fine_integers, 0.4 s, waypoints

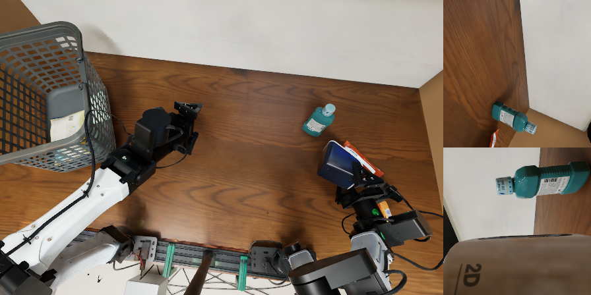R 258 -405 169, 96 22 -20, -20 -2 -98, 88. L 357 45 233, 74 -46 -49, 47 -15 87, 96. Camera 66 -46 800, 36 2 -93, 8 -100 1
25826,-40475,16932,-14508,11813,-9401,8769,35680,4516,23346,17898,11468,5421,9594

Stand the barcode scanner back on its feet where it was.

28785,-33131,17388,-16882,7107,-11542,6924,36260,3677,23207,18789,11041,4159,9660
